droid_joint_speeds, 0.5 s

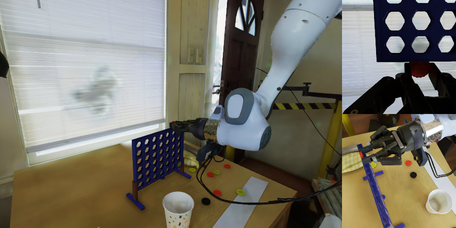R joints -5 14 15 -139 -147 119 163, 652 13 260, 94 -31 -12, 32 95 0, 31. Camera 363 636 479, 43 -87 -25, -89 -45 1

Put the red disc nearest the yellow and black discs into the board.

[0.00, 0.01, 0.00, 0.00, 0.00, 0.00, 0.00, 0.48]
